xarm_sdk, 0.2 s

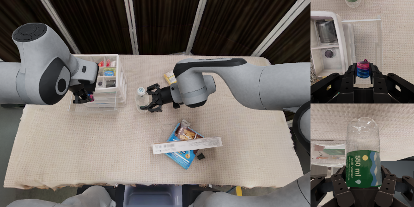R 451 64 98, -12 90 -42, -99 -13 0, 58. L 411 266 241, 0 -1 -100, -100 -1 0, 22. Camera 150 -12 841, 37 2 -93, 5 -100 0
right.set_servo_cartesian([451.3, 64.1, 98.1, -179.9, 65.4, -82.6])
right.set_gripper_position(576)
left.set_servo_cartesian([410.7, 265.9, 241.3, -180.0, -0.3, -89.5])
left.set_gripper_position(225)

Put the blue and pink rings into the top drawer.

right.set_servo_cartesian([448.5, 63.2, 97.3, -180.4, 65.1, -83.0])
right.set_gripper_position(184)
left.set_servo_cartesian([408.2, 270.3, 214.6, -180.3, 0.0, -88.8])
left.set_gripper_position(125)
